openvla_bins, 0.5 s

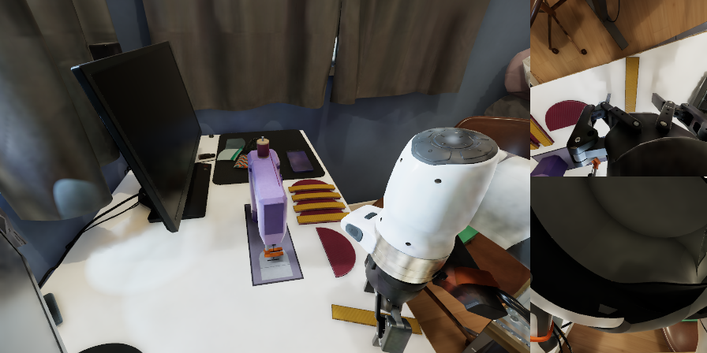R 197 254 420, 2 83 55, -19 54 -82, 89. Camera 460, -2 -83 -55

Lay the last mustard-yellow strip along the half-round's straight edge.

128 128 128 128 128 128 67
